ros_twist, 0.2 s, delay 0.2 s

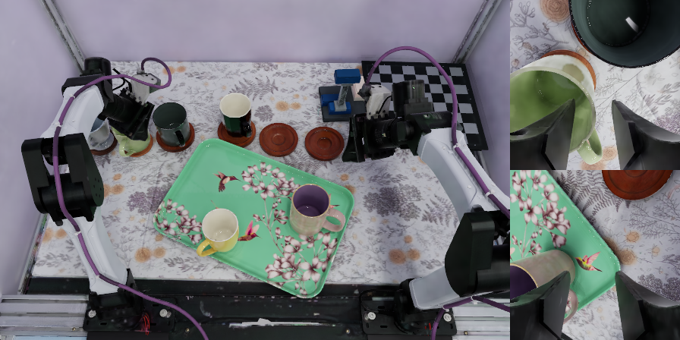R 333 -198 159, 44 48 -76, 39 -86 -32, 46. L 446 334 94, 38 -32 -87, -63 -77 1, 35. Camera -176 4 948, 51 3 -86, 1 -100 -2

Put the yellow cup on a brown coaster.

right_twist: {linear: {x: -0.059, y: 0.114, z: 0.004}, angular: {x: -0.17, y: -0.09, z: -0.08}}
right_gripper: {position: 0.036}
left_twist: {linear: {x: -0.006, y: -0.011, z: 0.104}, angular: {x: 0.01, y: -0.05, z: 0.34}}
left_gripper: {position: 0.036}
